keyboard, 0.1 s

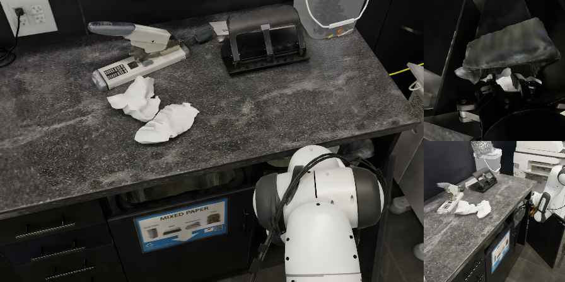R 305 1180 835, 19 65 74, -97 2 23, 44. Camera 1036, 0 79 62, 100 0 0

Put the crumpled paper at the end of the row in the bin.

> a1 f2 w8 i1 x38
